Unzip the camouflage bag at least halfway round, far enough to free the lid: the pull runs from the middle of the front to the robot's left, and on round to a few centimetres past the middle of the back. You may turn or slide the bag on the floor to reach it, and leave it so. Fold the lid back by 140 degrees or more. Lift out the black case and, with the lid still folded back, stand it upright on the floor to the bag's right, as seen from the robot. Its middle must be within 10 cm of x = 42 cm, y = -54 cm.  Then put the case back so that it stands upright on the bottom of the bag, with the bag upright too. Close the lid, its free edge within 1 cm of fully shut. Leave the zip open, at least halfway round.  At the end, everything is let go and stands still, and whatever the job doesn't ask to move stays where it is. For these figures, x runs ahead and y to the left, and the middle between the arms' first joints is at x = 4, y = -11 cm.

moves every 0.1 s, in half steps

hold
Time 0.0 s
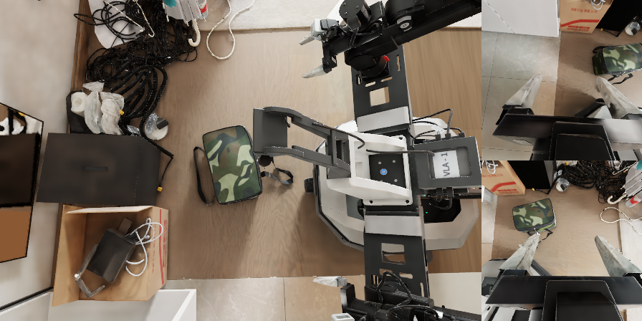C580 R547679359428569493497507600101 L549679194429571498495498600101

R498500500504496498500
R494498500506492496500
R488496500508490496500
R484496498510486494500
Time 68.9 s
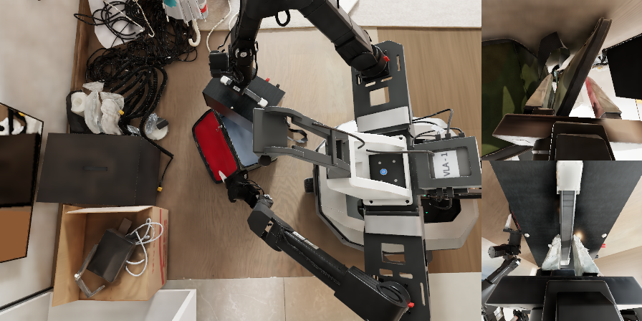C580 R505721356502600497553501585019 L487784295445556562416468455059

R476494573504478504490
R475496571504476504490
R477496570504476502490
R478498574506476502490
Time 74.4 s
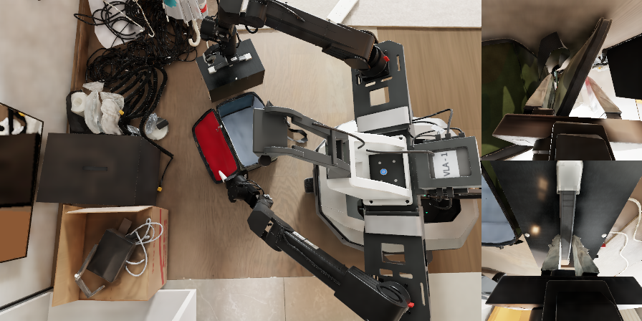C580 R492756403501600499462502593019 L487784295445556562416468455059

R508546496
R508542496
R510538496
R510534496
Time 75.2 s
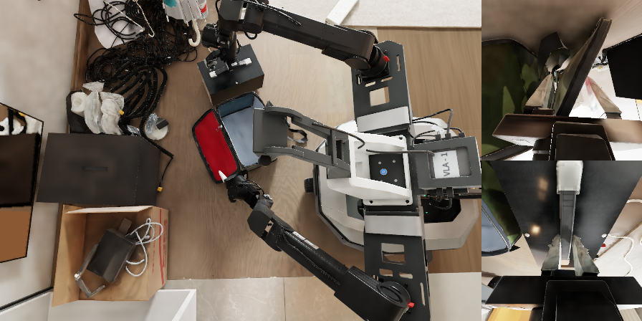C580 R492764402501600499462502593019 L487784295445556562416468455059

R508522496
R508520496
R510520496
R500500500500500500490
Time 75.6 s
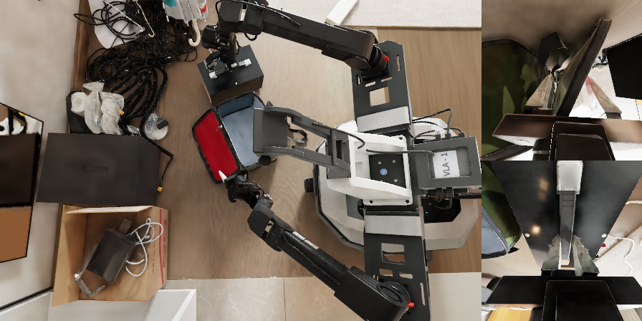C580 R492766402501600499462501593019 L487784295445556562416468455059

hold
R502490500
R502480500
R502472500
R500468502
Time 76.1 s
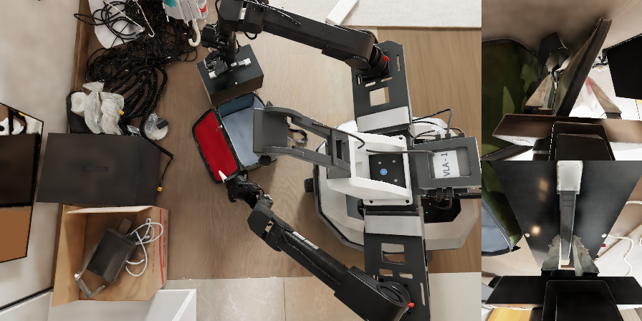C580 R492763402501600498462502593019 L487784295445556562416468455059

R500468506
R502468506
R502468506
R504468504
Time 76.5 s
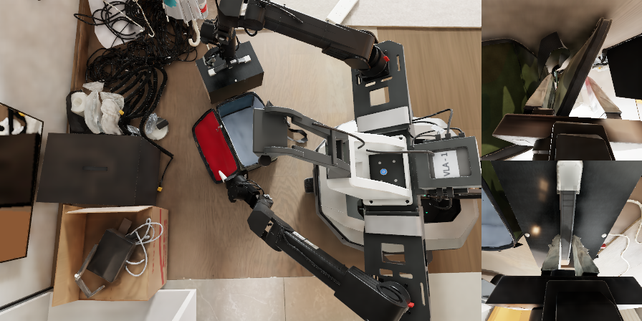C580 R491758402500600499462501593019 L487784295445556562416468455059

R502468504
R502468504
R502468504
R502468504
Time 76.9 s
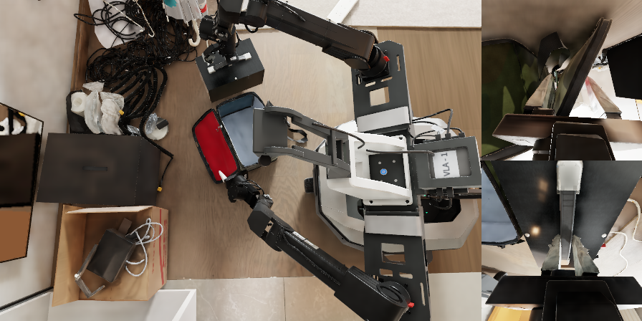C580 R491753402501600498462502593019 L487784295445556562416468455059

R502478504
R502488504
R502496504
R506500504
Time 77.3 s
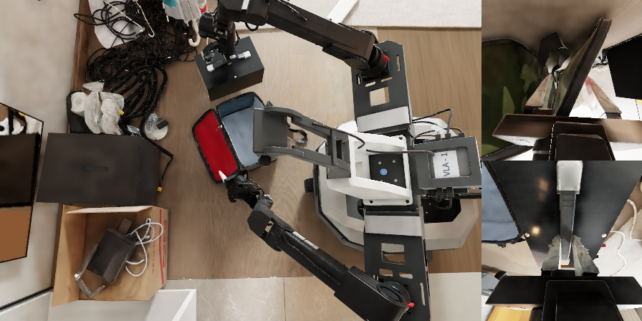C580 R491751402500600499462501593019 L487784295445556562416468455059

R506502504
R506502504
R504500504
R504502502
hold
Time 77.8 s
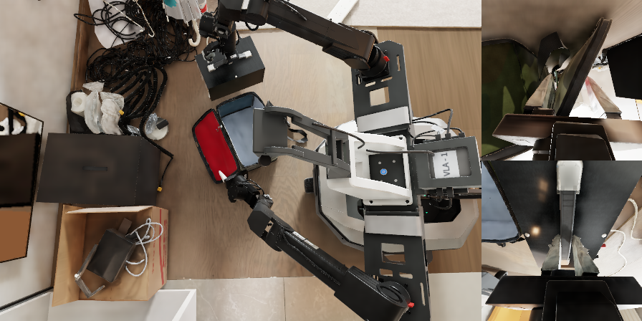C580 R492751403501600499462501593019 L487784295445556562416468455059

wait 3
R500502500
R500506500
R500508500
R500512500
R500510498
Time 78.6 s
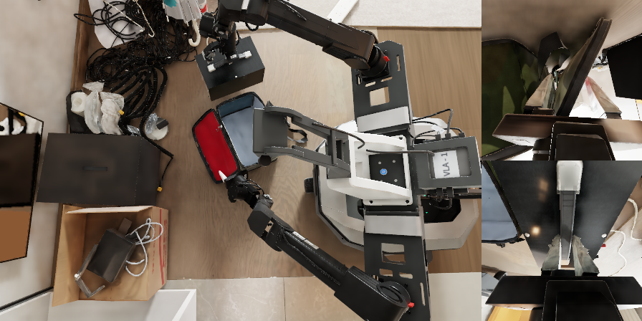C580 R492751403500600499462501593019 L487784295445556562416468455059

R500508498
R500506496
R498504496
R498504496
R498504496
R500502496
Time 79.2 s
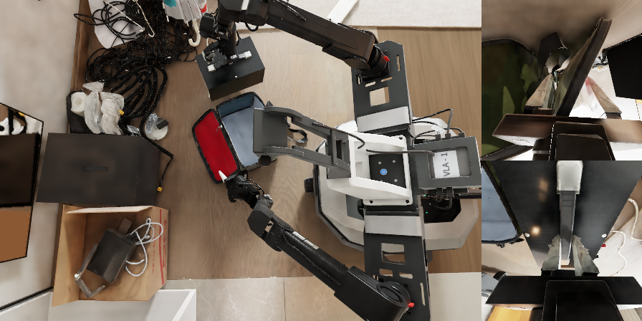C580 R492752403500600499462501593019 L487784295445556562416468455059

hold
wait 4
R502502500
R502504500
R502510500
